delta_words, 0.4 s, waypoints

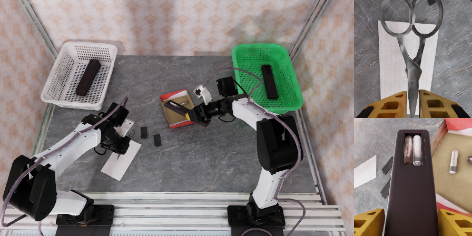R 59 876 513, -78 60 14, 52 51 69, 47. L -209 901 374, 9 99 13, 93 -3 -37, 10. Camera 981, 0 87 49, 100 0 0

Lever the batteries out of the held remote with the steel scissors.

R right 0 close 47 L right 48 up 41 away 35 tipaway 13 ccw 2 tipright 12 close 10
